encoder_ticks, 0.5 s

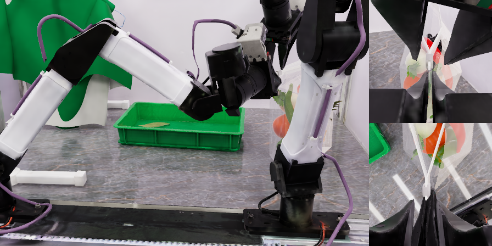R joints 17 74 94 -87 24 47, 234 -278 288, 47 -27 -84, -55 -84 -4, 27. L joints -80 130 94 49 -48 -1, 226 -276 246, 85 -51 15, -53 -83 19, 2. Camera -733 -149 489, 93 8 -35, 9 -100 0
2240,2888,3118,1057,2318,2582,27,1134,3521,3114,2603,1497,2041,2

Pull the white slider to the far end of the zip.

2211,2883,3071,1110,2312,2553,28,1134,3521,3114,2601,1494,2041,0
